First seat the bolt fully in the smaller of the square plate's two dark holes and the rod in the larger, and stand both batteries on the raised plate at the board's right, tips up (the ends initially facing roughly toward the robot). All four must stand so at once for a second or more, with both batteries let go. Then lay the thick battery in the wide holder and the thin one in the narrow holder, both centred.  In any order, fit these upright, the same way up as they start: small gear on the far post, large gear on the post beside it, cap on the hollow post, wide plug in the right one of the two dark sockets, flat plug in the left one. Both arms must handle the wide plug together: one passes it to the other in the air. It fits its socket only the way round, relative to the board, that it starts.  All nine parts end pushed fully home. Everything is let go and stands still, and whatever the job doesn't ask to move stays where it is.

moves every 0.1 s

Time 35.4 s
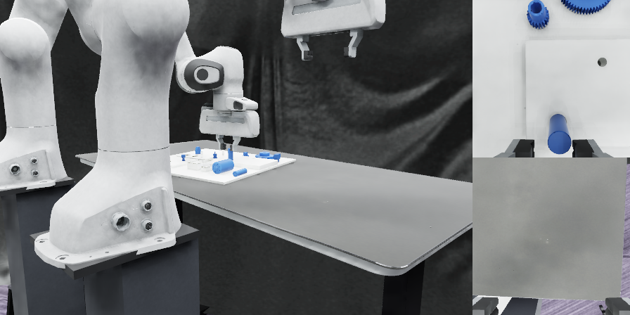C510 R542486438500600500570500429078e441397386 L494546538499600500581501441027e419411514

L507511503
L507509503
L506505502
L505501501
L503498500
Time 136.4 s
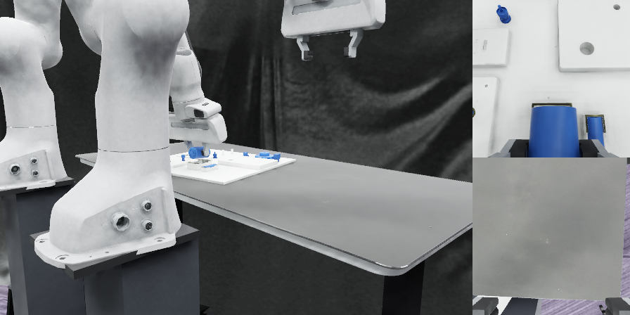C510 R543486438500600500570500429078e441397386 L474547526515597521580500441033e415405502

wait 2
L499497500
L499497500
L499497500
L499497500
L499497500
L499497500
L499497500
L499497500
L499499500
L498500501
L499501501
L499502501
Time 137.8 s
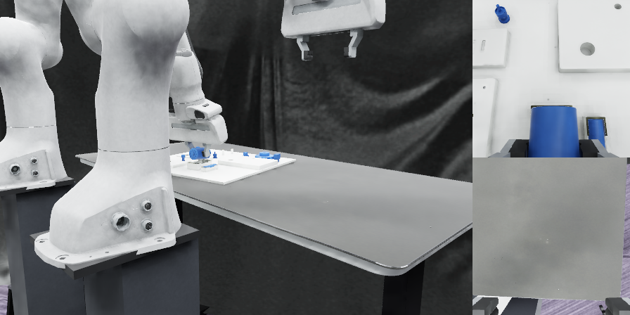C510 R543486438500600500570500429078e441397386 L474548526516597521580500440033e416406502

L499504500
L500505500
L500506500
L500506499
L500506499
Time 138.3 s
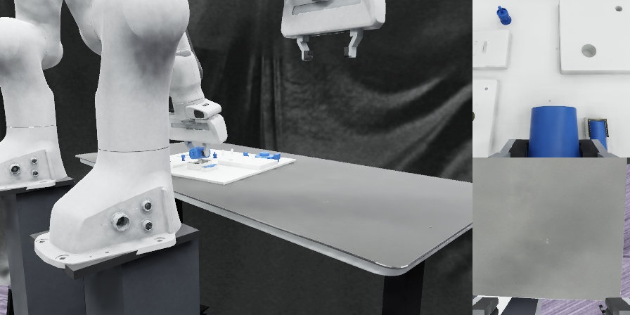C510 R543486438500600500570500429078e441397386 L474548527516597521580499441033e416406502

L500507499
L500507499
L500507499
L501506499
L501505500
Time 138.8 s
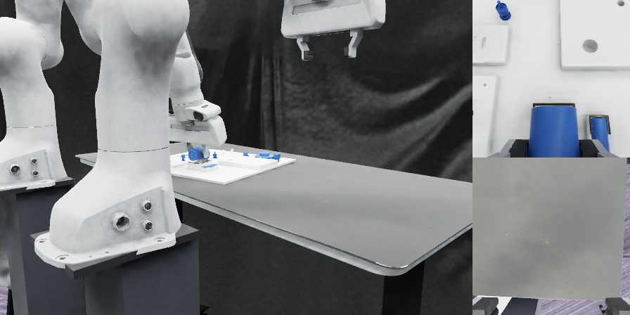C510 R543486438500600500570500429078e441397386 L473549526515597521580500441033e417407502

L502503501
L503501501
L502499501
hold
hold
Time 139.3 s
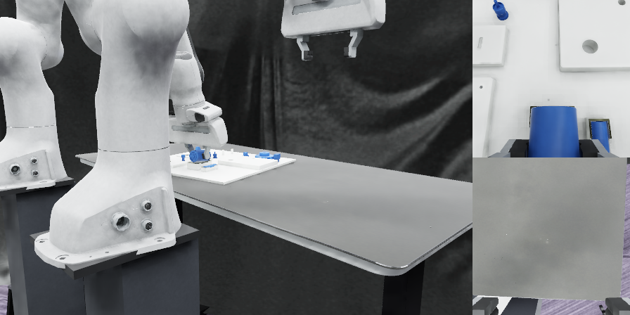C510 R543486438500600500570500429078e441397386 L474550527516597521580500441033e418408502

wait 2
L500499500
L500499501
L501500502
L501500502
L501502503
L501503503
L501505502
L501507502
L500508502
L500509501
L501508501
L502507501
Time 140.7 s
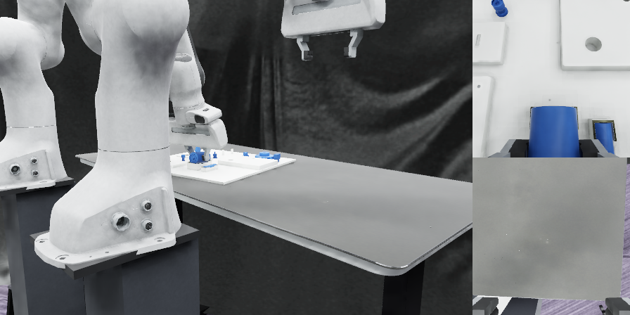C510 R543486438500600500570500429078e441397386 L474551527515597520581500441033e420409501

L502505501
L502504501
L501503501501500500519
L501502501501500500519
L501502501500500500519
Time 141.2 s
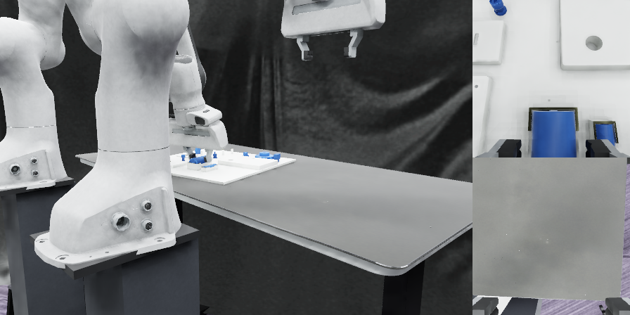C510 R543486438500600500570500429078e441397386 L474552527515597521581500441046e421409500

L501502501500500500505
hold
hold
hold
hold
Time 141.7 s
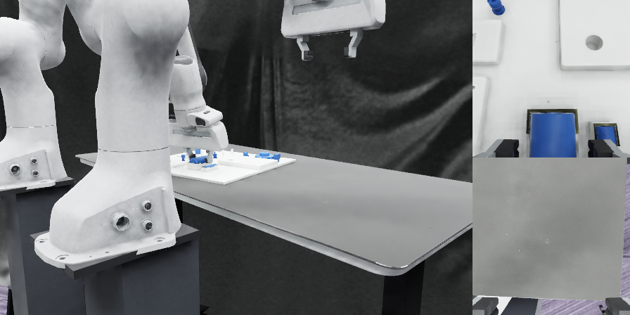C510 R543486438500600500570500429078e441397386 L475553527515597521580500441049e421410501

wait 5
L500488500
L500476500
L498470514501500503500
L495465528502500506500
L489466532502500507500
L483473537501499508500
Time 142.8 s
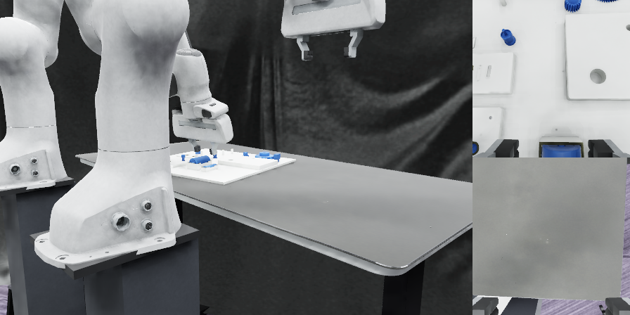C510 R543486438500600500570500429078e441397386 L477547535512597523581504441049e415406507

L480482538501499510500
L480489539501499512500
L485492525501500509500
L489493527501500509474
L491493530501500510474
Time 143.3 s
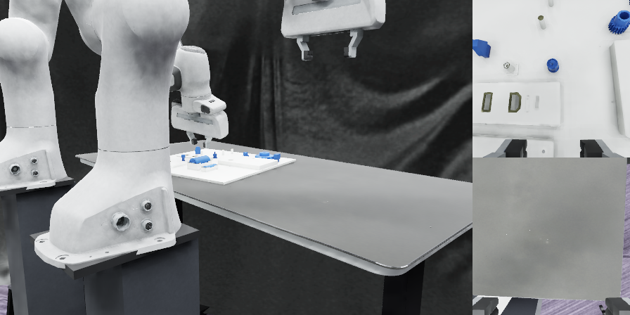C510 R543486438500600500570500429078e441397386 L472544550503597526581513443027e411405512

L492494538501500512487
L494495529500500509508
L494497532500500509500
L494500533500500511500
L493502539500500513500
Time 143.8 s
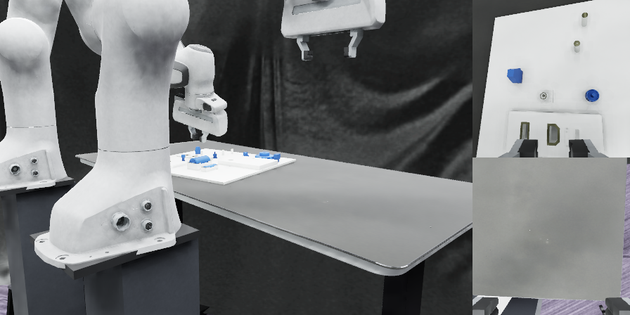C510 R543486438500600500570500429078e441397386 L469542564493595529580523444022e410405515

L496503529499500510500
L496504531495500507500
L496505532492500505500
L495504532491500504500
L495503529487500499500
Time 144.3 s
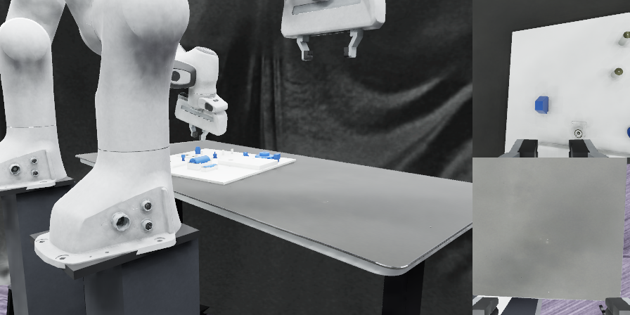C510 R543486438500600500570500429078e441397386 L468542576487595527578526444022e412408519

L497502523482501495500
L498503517479501491500
L499504514479501489500
L500504509484501491500
L502507503489502494500
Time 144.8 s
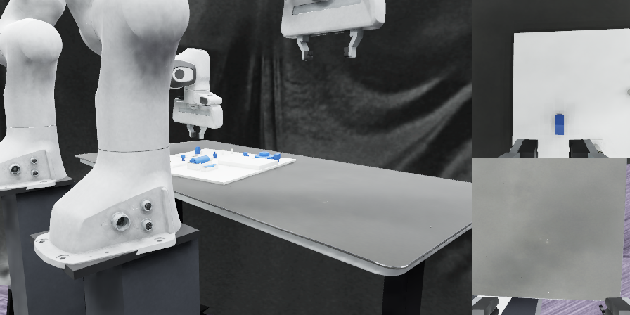C510 R543486438500600500570500429078e441397386 L466543586497600507581506441022e407410530

L505509497493502497500
L507511492494502498500
L507511492495502498500
L506511493495502498500
L504510495495502497500
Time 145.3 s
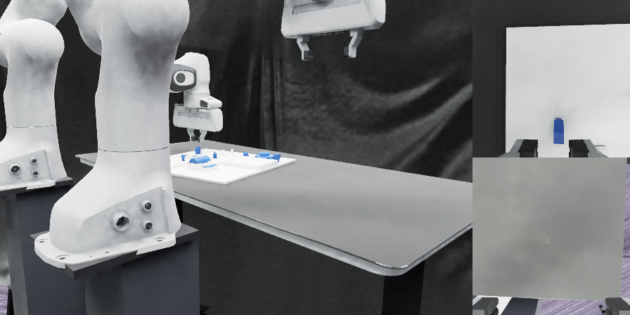C510 R543486438500600500570500429078e441397386 L466547586498600504580504441022e408412533

L504507496495502497500
L503504496496501498500
L503502496496501498500
L504500495496501498500
L504499495496502498500
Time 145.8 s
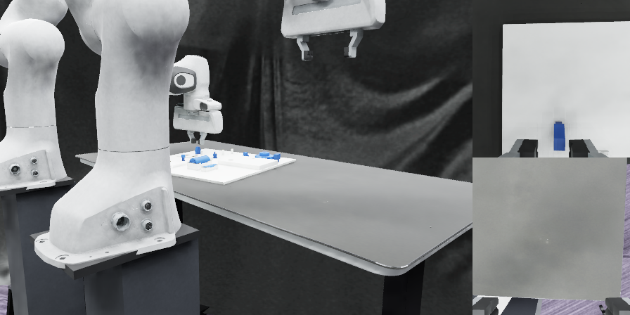C510 R543486438500600500570500429078e441397386 L466549587499600503581502441022e408413534

L504499495496502498500
L502500496497502499500
L500500497
L499500498
hold
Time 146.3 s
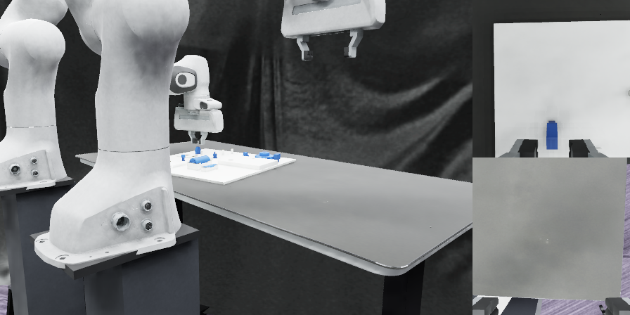C510 R543486438500600500570500429078e441397386 L467549586501600501580499439022e408413534

hold
hold
hold
hold
hold
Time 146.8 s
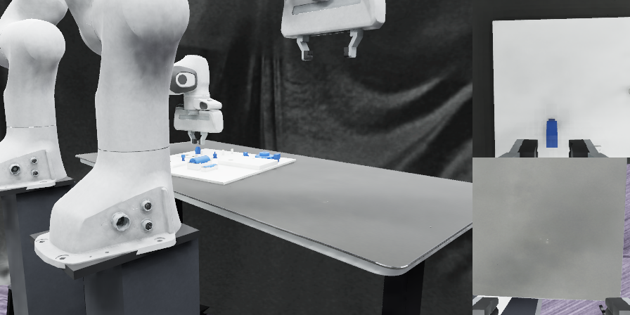C510 R543486438500600500570500429078e441397386 L467549585501600500579499439022e408413534

L500504500
L500508500
L500511500
L500513501501499500500
L501511502
L501511503
L502511503
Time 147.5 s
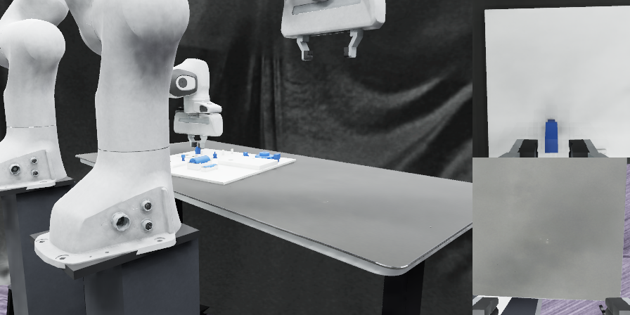C510 R543486438500600500570500429078e441397386 L467552585500600498579499439022e409415536

L501509503
L501508503
L501507504
L501505504
L501504504
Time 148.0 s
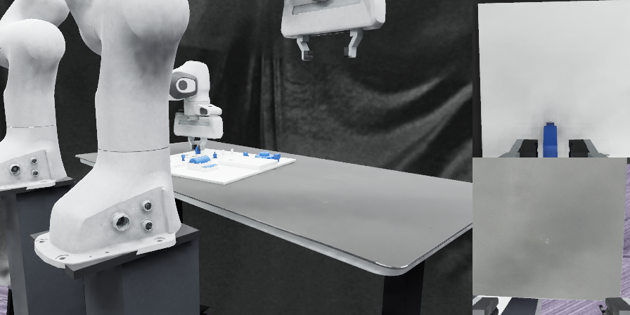C510 R543486438500600500570500429078e441397386 L467554585500600498580499439022e410416537

L501503504
L501503504
L500503503
L501502501
hold
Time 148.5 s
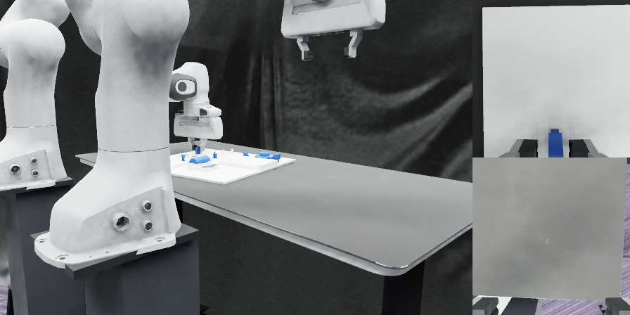C510 R543486438500600500570500429078e441397386 L467554586501600500580499440022e410416537

hold
hold
hold
L498499501
L498499501
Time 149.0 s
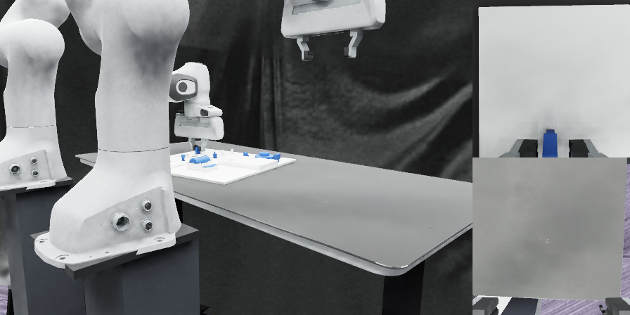C510 R543486438500600500570500429078e441397386 L467554585501600500580500440022e411417536

hold
hold
hold
L499499500500500500478
L499499500499500500478
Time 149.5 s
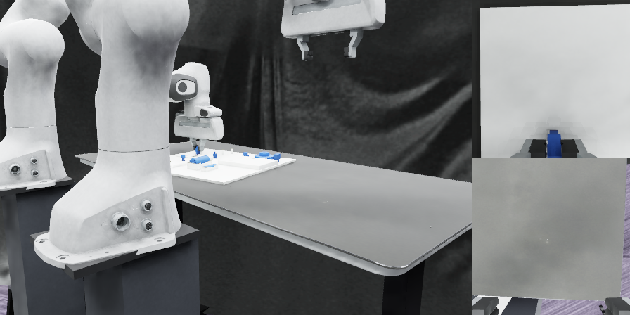C510 R543486438500600500570500429078e441397386 L467554586500600501580500440009e411416537

L499499500499500500491
L499499500499500500492
L499499500499500500492
hold
L499489498
L499479497
L494473484495500497492
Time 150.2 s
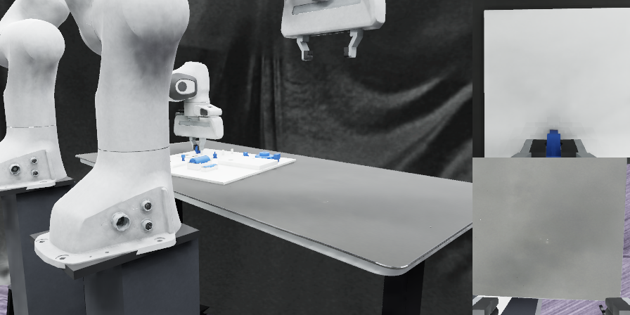C510 R543486438500600500570500429078e441397386 L467553586501600500580500440009e409416536

L487470470492500495492
L483472464490499494492
L476477458489499493492
L474482458490500493492
L476486460491500494492
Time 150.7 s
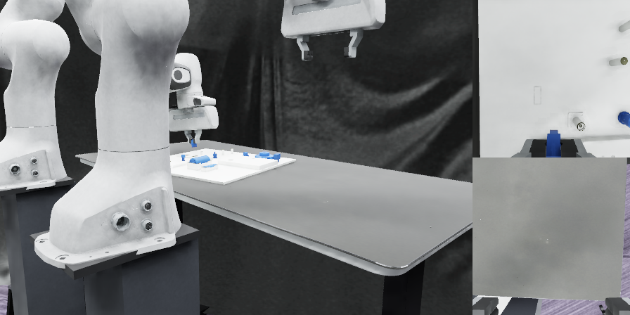C510 R543486438500600500570500429078e441397386 L465547577508599491581488442009e402410534

L480489467493500495492
L485496476495500497492
L490503484497500498492
L493507488
L495509490
